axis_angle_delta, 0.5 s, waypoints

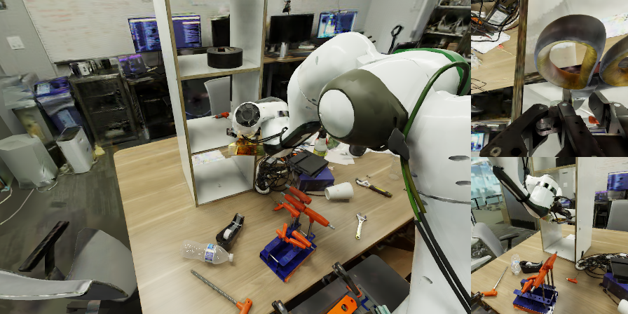R 775 -34 332, 68 -33 -65, 44 90 1, 21. Camera 28 368 832, 73 -36 -59, -44 -90 0

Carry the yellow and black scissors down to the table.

position: -8.8 1.8 3.5; rotation: -0.53 0.64 -0.56 0.8; gripper: 0.0
